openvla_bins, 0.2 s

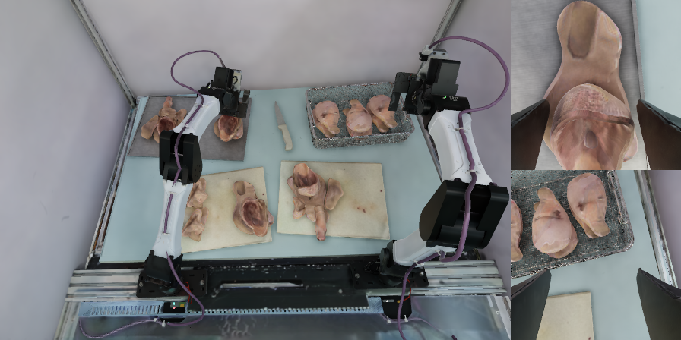R 438 -191 883, 19 -39 90, 98 13 -15, 83. L -87 -218 1169, 16 -15 98, 97 19 -13, 83. Camera 931, -6 -53 -85

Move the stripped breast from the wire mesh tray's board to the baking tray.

128 128 128 128 128 128 255 128 125 127 129 129 128 255
